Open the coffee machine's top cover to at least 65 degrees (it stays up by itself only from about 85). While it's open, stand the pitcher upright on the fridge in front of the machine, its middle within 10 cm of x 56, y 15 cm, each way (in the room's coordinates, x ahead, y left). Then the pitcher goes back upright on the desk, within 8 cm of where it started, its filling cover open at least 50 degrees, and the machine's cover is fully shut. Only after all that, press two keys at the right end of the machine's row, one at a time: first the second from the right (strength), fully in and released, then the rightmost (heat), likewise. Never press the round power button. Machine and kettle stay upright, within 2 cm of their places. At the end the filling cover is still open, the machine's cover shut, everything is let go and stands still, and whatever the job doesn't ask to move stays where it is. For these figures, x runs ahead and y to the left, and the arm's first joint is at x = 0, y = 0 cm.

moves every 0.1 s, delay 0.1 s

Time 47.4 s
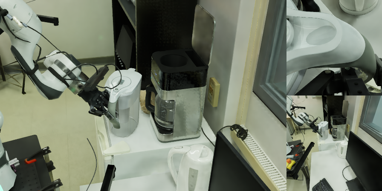C532 R466713546569571485463516408026e370584494

R500467499500504497490
R500472500501503496490
R499479501501502497490
R499484501501502498490
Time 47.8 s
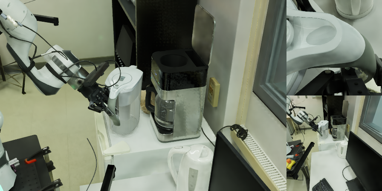C532 R466708546569570483462516409026e367584491

R500486502
R501486502500502497490
R501487503
R501490503
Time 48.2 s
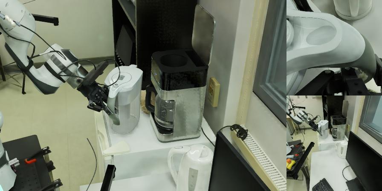C532 R466707545570570482461516409026e366584490

R501494502
R501498500
hold
R500502499
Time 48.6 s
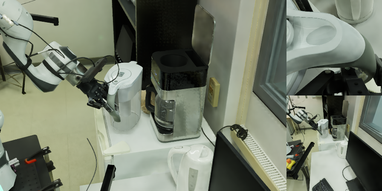C532 R466704546571568482461517410026e365583489

R500503499
R500502500
R500502500
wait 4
R495501487500508501490
R490501473501515501490
R485501462500521500490
R481498457501524500490
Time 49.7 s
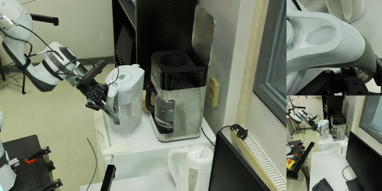C532 R465705542568569476453516413026e364583489

R479496456501526499490
R478494456502526498490
R478493456502526497490
R478494456502526496490
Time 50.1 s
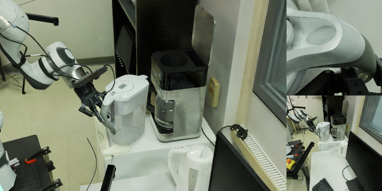C532 R459706527556570457430514430026e362583487

R479494456502527496490
R479494456502527496490
R481494455502527496490
R482494453501527496490
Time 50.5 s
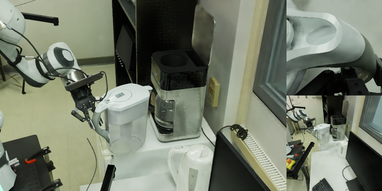C532 R452706516545570445416514448026e360583484

R484497452501527496490
R484500451501526496490
R487509454500524496490
R488517455500522496490
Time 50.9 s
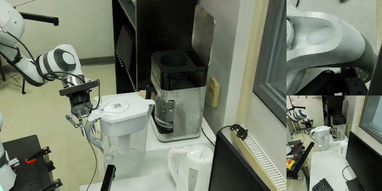C532 R447707504530571436405515471026e360583483

R492527461499517497490
R495535466499514497490
R499538474499510497490
R503542477499508497490
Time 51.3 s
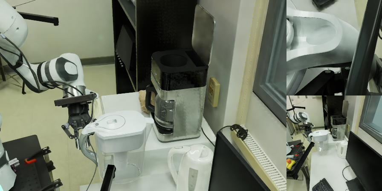C532 R442714493519571433402515488026e362583484

R506544476498507496490
R507543476497506496490
R506545474497506496490
R506544475497506496490
